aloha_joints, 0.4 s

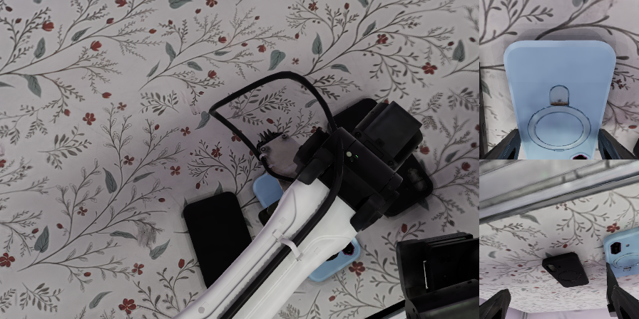R joints 81 90 63 -66 21 -83, 94 -156 97, 35 -9 -93, 25 97 0, 95. L joints -67 145 129 -75 -1 -75, 191 -48 24, 2 1 -100, 13 -99 -1, 75. Camera 126 83 746, 23 -11 -97, -42 -91 1
[-1.165, 2.528, 2.259, -1.305, -0.013, -1.301, 0.79, 1.421, 1.562, 1.103, -1.148, 0.358, -1.457, 1.00]

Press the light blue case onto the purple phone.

[-1.175, 2.516, 2.347, -1.378, -0.037, -1.320, 0.43, 1.421, 1.562, 1.103, -1.148, 0.358, -1.457, 1.00]
